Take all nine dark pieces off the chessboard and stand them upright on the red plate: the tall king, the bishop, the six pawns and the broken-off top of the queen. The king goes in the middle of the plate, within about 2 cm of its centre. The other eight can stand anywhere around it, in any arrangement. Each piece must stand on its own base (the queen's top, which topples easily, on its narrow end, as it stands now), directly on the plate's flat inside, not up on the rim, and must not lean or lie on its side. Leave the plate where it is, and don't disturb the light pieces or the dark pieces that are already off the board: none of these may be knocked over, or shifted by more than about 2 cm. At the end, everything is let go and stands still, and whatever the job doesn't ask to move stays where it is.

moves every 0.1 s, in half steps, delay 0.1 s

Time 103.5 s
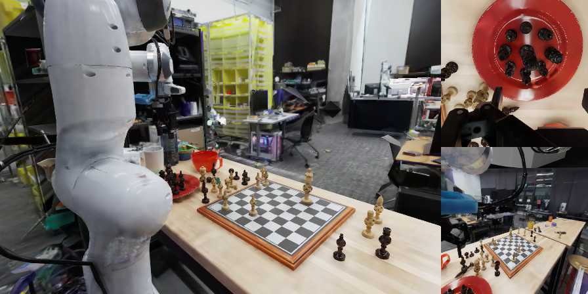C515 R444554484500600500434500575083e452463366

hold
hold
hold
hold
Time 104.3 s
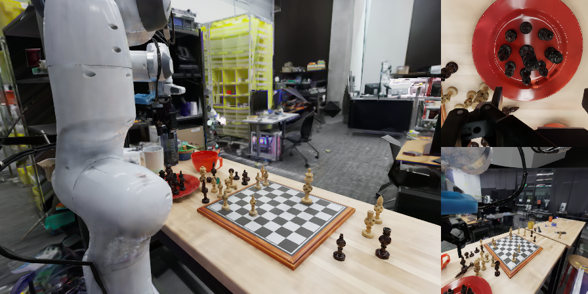C515 R444554484500600500434500575083e452463366

hold
hold
hold
hold
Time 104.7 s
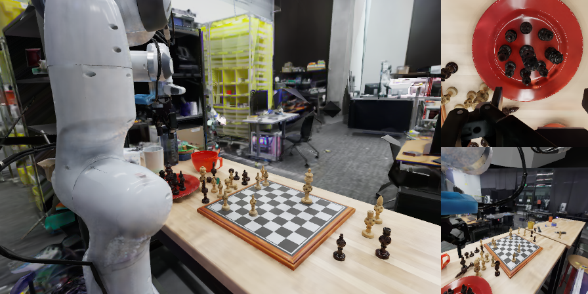C515 R444554484499600499434500575083e452463366

done
